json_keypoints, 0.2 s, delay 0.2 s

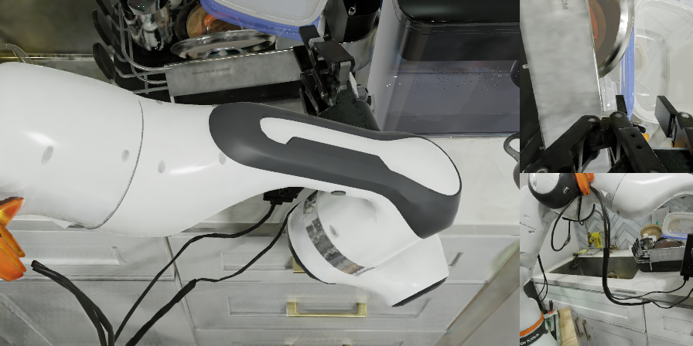R 704 -134 164, 53 84 5, 9 -12 99, 34. Camera 241 -430 782, 39 31 -87, 63 -78 0
{"arm": {"points": [639.7, -235.6, 157.4, 701.3, -131.1, 136.7, 706.3, -137.5, 190.6]}}

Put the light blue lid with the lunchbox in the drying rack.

{"arm": {"points": [616.9, -268.3, 158.8, 677.7, -163.2, 139.1, 682.4, -169.8, 192.5]}}
